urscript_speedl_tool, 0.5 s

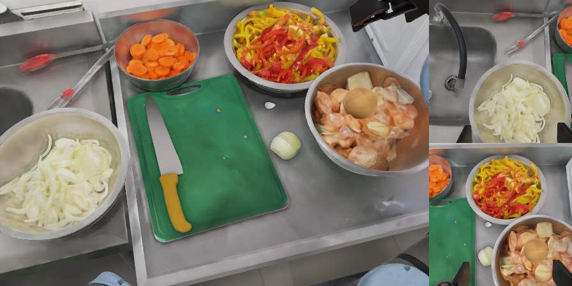R 258 402 458, -12 88 46, 97 1 23, 88. L -375 422 304, -9 90 42, 95 -4 30, 88. Camera 811, 0 86 51, 100 0 0

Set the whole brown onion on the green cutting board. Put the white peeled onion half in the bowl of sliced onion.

speedl(in_tool([-0.015, 0.056, 0.089, 0.00, -0.24, 0.00]), a=5) # right
rq_move(0) # right
speedl(in_tool([-0.072, 0.252, 0.097, 0.04, -0.29, -0.78]), a=5) # left
rq_move(0) # left
